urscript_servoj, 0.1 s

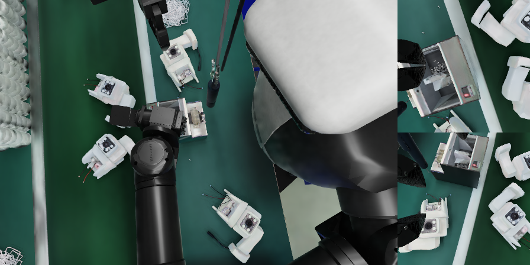R joints 69 -96 -71 -114 -153 73 -48, 295 -292 263, 0 24 -97, 26 -94 -23, 45. L joints 92 157 75 -110 161 16 67, 301 -56 166, 0 -14 -99, -32 -94 13, 2. Camera 245 91 894, -3 -16 -99, -99 15 0
servoj([1.2011, -1.6784, -1.2396, -1.9919, -2.6753, 1.2698, -0.8456]) # right
rq_move(131) # right
servoj([1.6075, 2.7463, 1.3056, -1.9246, 2.8182, 0.2747, 1.1775]) # left
rq_move(249) # left

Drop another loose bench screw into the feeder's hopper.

rq_move(130) # right
servoj([1.6347, 2.7545, 1.3183, -1.9091, 2.8044, 0.2789, 1.1828]) # left
rq_move(255) # left
